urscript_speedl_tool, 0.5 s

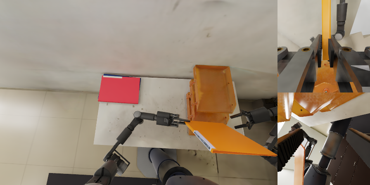R 629 905 64, -83 49 -25, 48 41 -78, 74. L 299 832 61, 94 -30 -18, -5 40 -92, 9. Camera 1119, 0 96 29, 100 0 0

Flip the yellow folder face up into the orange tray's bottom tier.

speedl(in_tool([-0.104, -0.083, 0.072, 0.54, -0.64, 0.04]), a=5) # right
rq_move(1) # right
speedl(in_tool([0.000, 0.000, 0.000, 0.00, 0.00, 0.00]), a=5) # left
rq_move(255) # left
